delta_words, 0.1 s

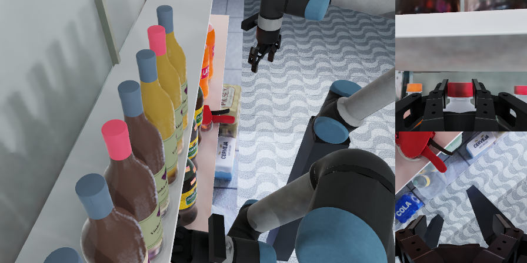R 232 674 955, 2 100 1, 72 -2 69, 85. L -119 621 282, -93 -36 1, 0 1 100, 30. Camera 982, 0 73 68, 100 0 0

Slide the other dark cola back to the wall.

L left 25 up 1 away 3 tipaway 0 close 30
